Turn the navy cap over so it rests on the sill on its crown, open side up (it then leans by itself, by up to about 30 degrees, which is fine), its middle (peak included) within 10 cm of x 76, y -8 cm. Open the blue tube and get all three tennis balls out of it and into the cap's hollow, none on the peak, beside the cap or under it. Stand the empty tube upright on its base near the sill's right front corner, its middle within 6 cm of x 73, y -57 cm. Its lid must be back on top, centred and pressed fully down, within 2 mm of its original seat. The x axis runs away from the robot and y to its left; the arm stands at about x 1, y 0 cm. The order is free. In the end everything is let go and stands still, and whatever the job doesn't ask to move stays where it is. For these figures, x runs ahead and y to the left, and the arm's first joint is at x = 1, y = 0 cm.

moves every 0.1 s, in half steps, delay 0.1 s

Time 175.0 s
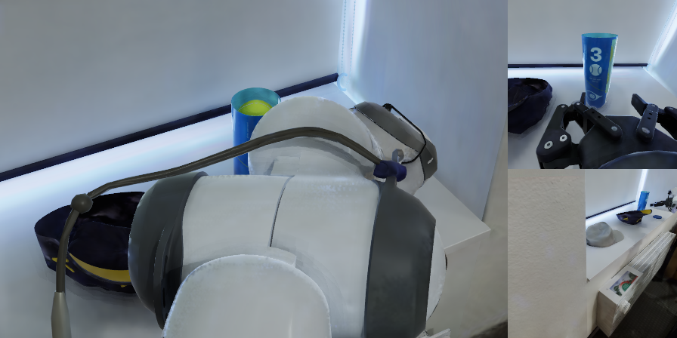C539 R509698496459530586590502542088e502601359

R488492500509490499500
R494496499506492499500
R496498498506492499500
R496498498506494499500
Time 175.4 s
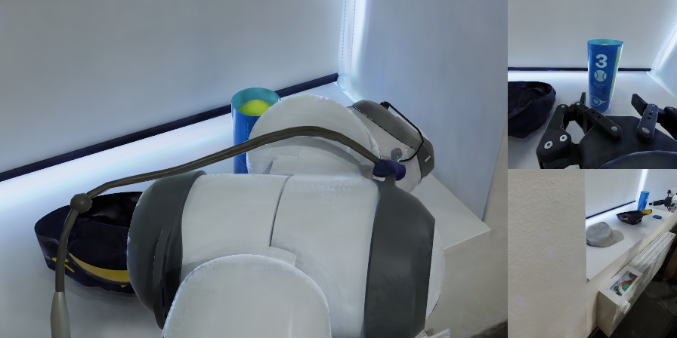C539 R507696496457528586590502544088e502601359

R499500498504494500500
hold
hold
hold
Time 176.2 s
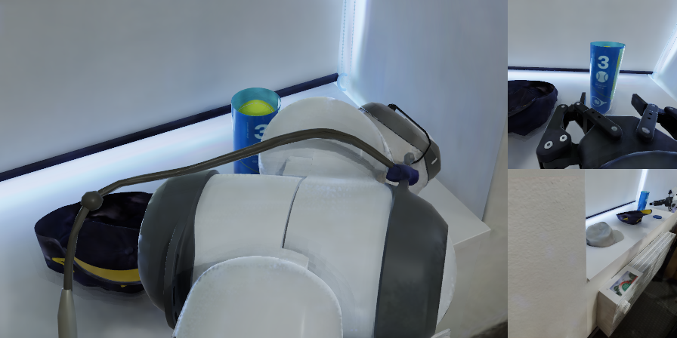C539 R506696496454526585588501547088e504601359

R502504503
R502504503
R502502503
R502500503
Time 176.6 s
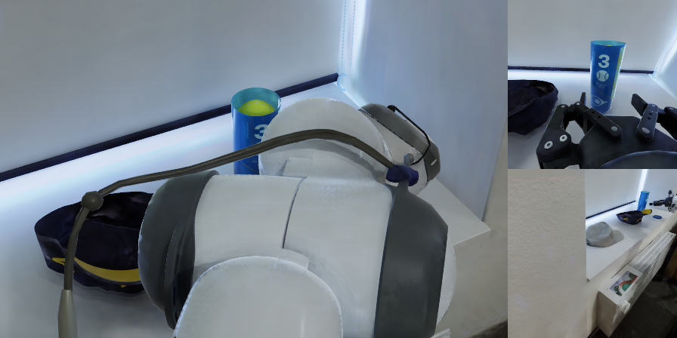C539 R506696496454526585588501547088e504601359

R502500503
R502500503
R491516527
R478532549
R468548567
R463556574
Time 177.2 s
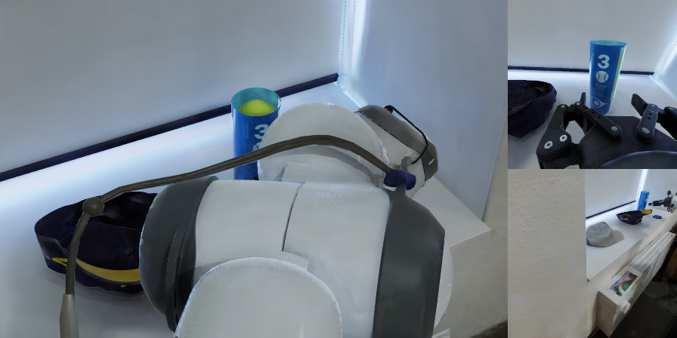C539 R505697498454525585588500548088e503604360

R470548565
R475538562
R482528555
R487520548
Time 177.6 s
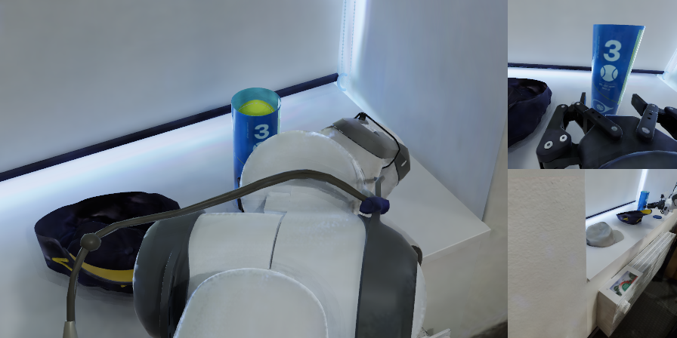C539 R500704507453525585587500548088e501616364

R487518541
R488518533
R487518529
R490514522
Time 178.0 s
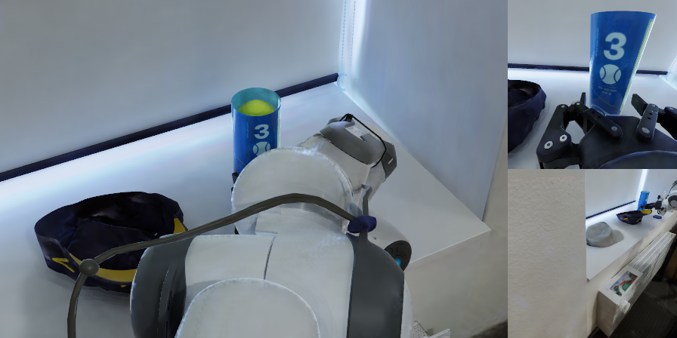C539 R498706511453524585588500548088e500622365

R491514520
R491512520
R489512521
R489514521
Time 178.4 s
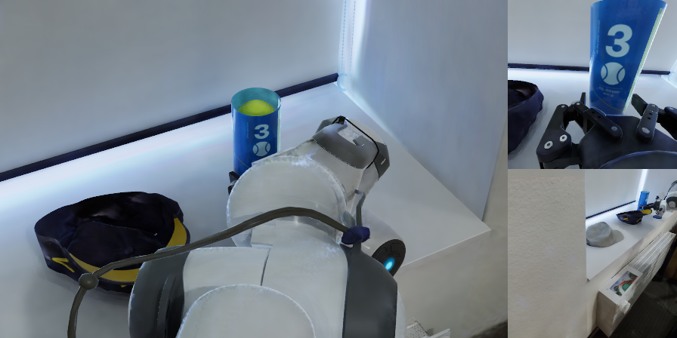C539 R497707513453524585588500548088e499626366

R492512517
R494510513
R496508509
R497506507
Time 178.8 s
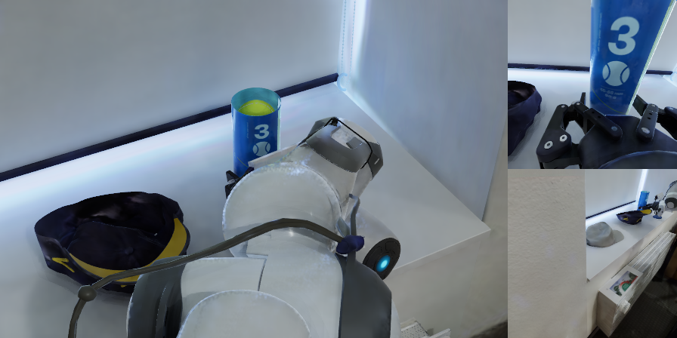C539 R496708515453524585588500548088e498629366

R499504506494504499500
R498504504494504499500
R498504504
R497502502
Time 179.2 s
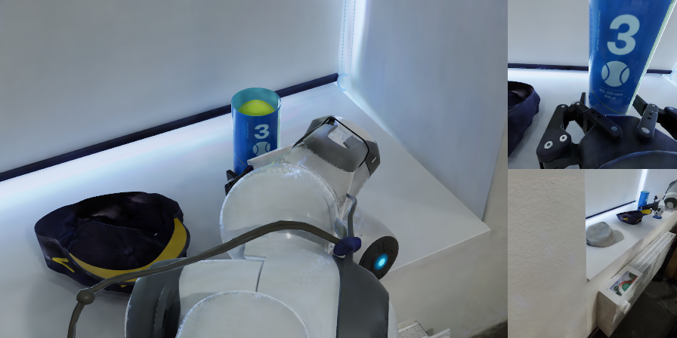C539 R496708515454525585588500547088e498629366

hold
hold
R503502498
hold
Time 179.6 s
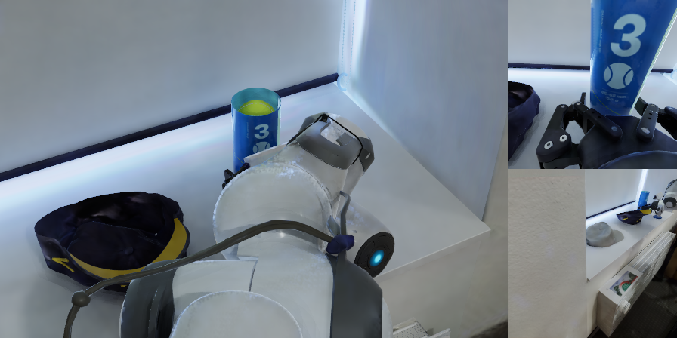C539 R495709515455527585588500547088e497629366

hold
hold
hold
hold
R500498500501500502460
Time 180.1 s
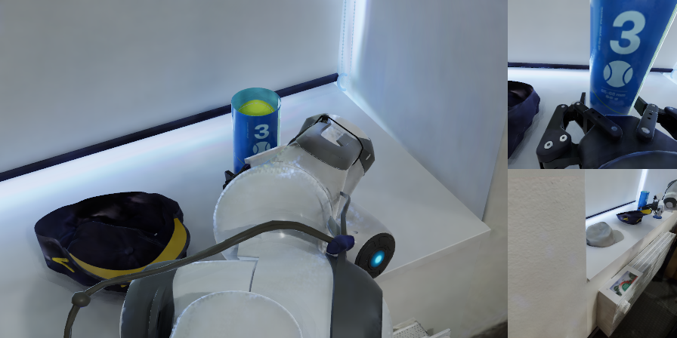C539 R496709515455527585588500547088e497629366

R500498500501500502460
R500498500501500502460
R500498500501500502460
R500498500501500502460
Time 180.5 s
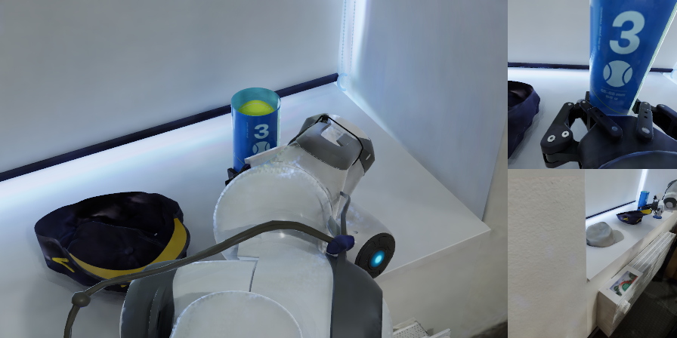C539 R496709515455527585588500547073e497629366

R500498500501500502460
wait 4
R500468500
R500440500
R497412499502496496490
R492388495502492492490
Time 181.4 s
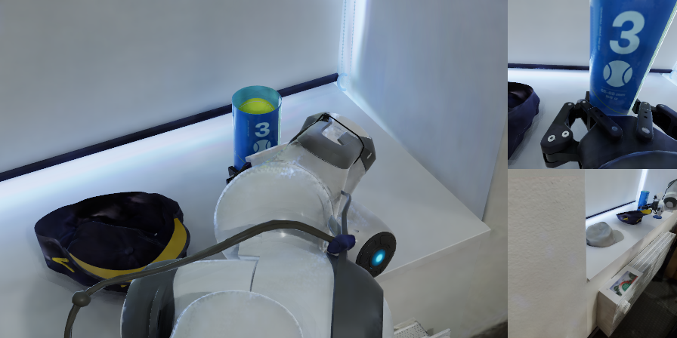C539 R496707516455526585588500547073e497628366

R483406487503480477490
R476432477503472467490
R471466471503466458490
R467490469505464455490
